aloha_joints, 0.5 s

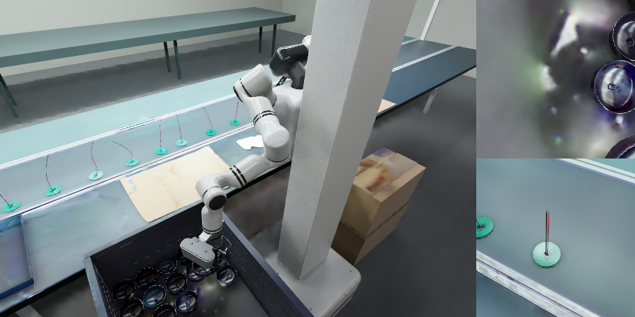R joints 48 34 -139 -118 -93 -41 206, 369 -221 189, 43 25 -87, 50 -87 0, 13. L joints 62 -89 65 71 106 66 -212, -213 534 -12, -3 7 -100, 92 39 0, 2. Camera -635 742 790, 64 -47 -60, -59 -81 0
[1.090, -1.562, 1.126, 1.243, 1.845, 1.147, -3.692, 0.02, 0.840, 0.585, -2.421, -2.058, -1.621, -0.709, 3.595, 0.20]

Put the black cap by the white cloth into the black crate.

[0.910, -1.623, 1.138, 0.867, 1.843, 0.999, -3.492, 0.00, 0.840, 0.585, -2.421, -2.058, -1.621, -0.709, 3.595, 0.21]
